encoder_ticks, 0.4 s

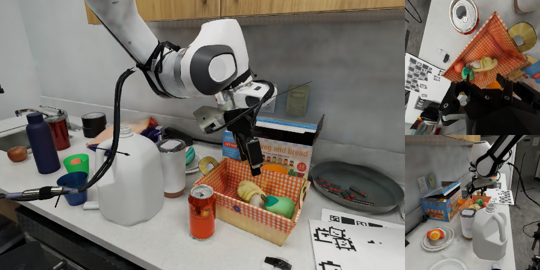R joints 21 19 -24 -120 -2 149 37, 632 -53 146, 19 -17 -97, 57 82 -2, 79. Camera 178 -348 448, 64 67 -38, 72 -70 -1
2285,2268,1774,684,2025,3744,2470,79

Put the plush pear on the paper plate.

2291,2366,1741,781,1985,3682,2500,79
